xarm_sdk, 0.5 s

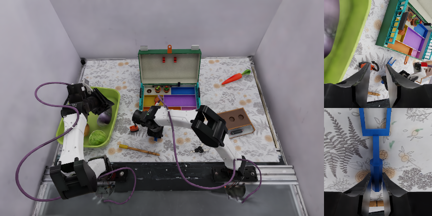R 194 66 25, 30 -8 -95, -23 -97 1, 16. L 280 285 193, 69 -24 -68, 32 -75 58, 27. Camera -209 11 972, 51 3 -86, 1 -100 -3
right.set_servo_cartesian([194.0, 65.9, 25.3, 179.2, -18.1, -12.9])
right.set_gripper_position(142)
left.set_servo_cartesian([279.8, 285.4, 192.8, 139.4, -26.2, 43.6])
left.set_gripper_position(243)

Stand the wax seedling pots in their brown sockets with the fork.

right.set_servo_cartesian([194.0, 62.9, 25.3, 179.0, -18.4, -13.4])
right.set_gripper_position(0)
left.set_servo_cartesian([279.8, 285.3, 192.6, 139.4, -26.2, 43.7])
left.set_gripper_position(242)
